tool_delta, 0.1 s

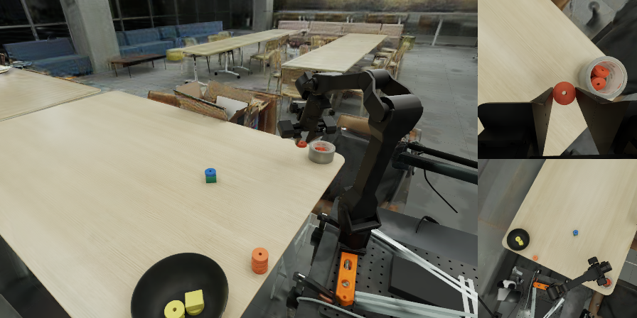R 216 421 803, -7 93 37, 98 -1 19, 31. Camera 515, 0 52 85, 100 0 0

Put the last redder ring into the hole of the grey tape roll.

R511566504493500516469
